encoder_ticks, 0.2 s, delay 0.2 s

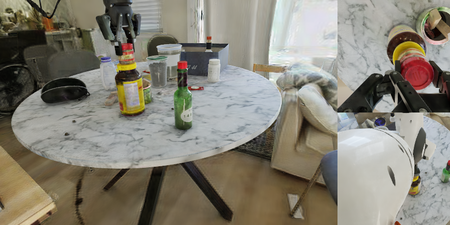R joints 103 0 -126 -133 0 133 64, 469 -201 196, 0 0 -100, 100 3 0, 45. Camera 85 -659 280, 70 56 -44, 61 -79 -5
3215,2048,616,539,2046,3559,2780,45

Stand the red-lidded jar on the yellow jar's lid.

3215,2049,616,538,2046,3559,2785,60
